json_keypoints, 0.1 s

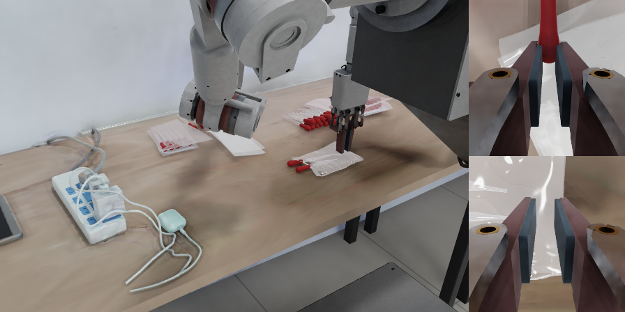R 315 -119 29, -1 1 -100, -2 -100 -1, 12. L 564 74 37, 9 5 -99, -34 -94 -8, 8. Camera -372 612 569, 74 -45 -50, -53 -85 -1
{"right": {"points": [316.3, -120.6, 148.8, 315.6, -103.1, 29.0, 314.9, -135.3, 28.6]}, "left": {"points": [553.5, 67.8, 156.7, 558.9, 61.1, 36.1, 568.6, 87.5, 38.4]}}

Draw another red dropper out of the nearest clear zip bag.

{"right": {"points": [316.4, -120.4, 148.8, 315.6, -103.1, 29.0, 314.8, -135.3, 28.7]}, "left": {"points": [588.1, 67.7, 162.7, 596.4, 60.2, 42.6, 600.2, 83.5, 43.8]}}
